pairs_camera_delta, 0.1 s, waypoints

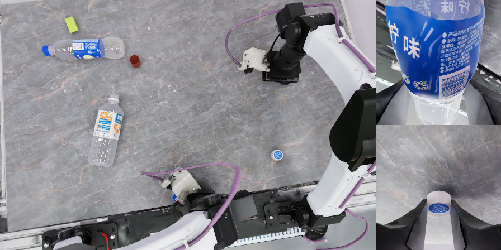R 287 -145 765, -4 23 97, 2 -97 23, 29. L 38 243 682, -17 17 97, 74 -63 24, 63. Camera 741, 2 -18 -98

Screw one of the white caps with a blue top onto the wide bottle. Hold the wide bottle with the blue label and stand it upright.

R: position x=-34 y=-13 z=-93 rotation rx=+12.0 ry=-8.1 rz=-15.3 grip=-29 | L: position x=-23 y=-15 z=-39 rotation rx=+6.1 ry=-1.3 rz=+9.3 grip=-41
